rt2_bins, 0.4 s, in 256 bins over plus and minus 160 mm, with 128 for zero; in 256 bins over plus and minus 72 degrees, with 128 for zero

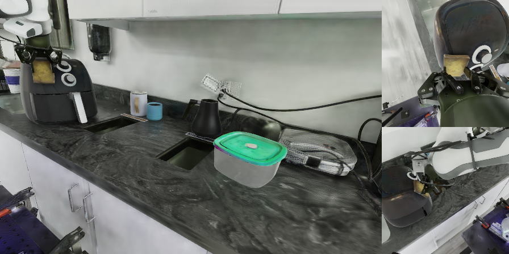R 418 371 242, 20 46 -87, 92 -39 1, 60. Camera 6 -535 336, 83 43 -35, 48 -87 8

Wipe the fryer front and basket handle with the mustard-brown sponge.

0 131 147 150 117 132 128 198
